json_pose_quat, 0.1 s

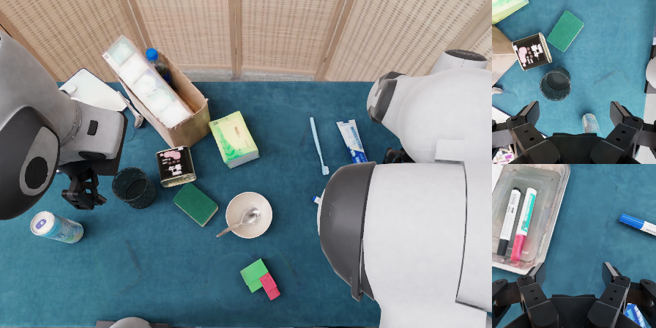R 424 -405 90, -42 -4 -90, 3 100 -6, 70. L 328 254 299, -2 1 -100, -100 -1 2, 85. Camera 152 -12 847, 36 2 -93, 5 -100 0
{"right": {"position": [0.424, -0.405, 0.090], "rotation": [0.217, -0.023, -0.976, 0.027], "gripper": 0.070}, "left": {"position": [0.328, 0.254, 0.299], "rotation": [0.003, 0.712, -0.702, -0.012], "gripper": 0.085}}

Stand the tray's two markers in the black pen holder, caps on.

{"right": {"position": [0.413, -0.441, 0.089], "rotation": [0.256, -0.028, -0.966, 0.012], "gripper": 0.069}}
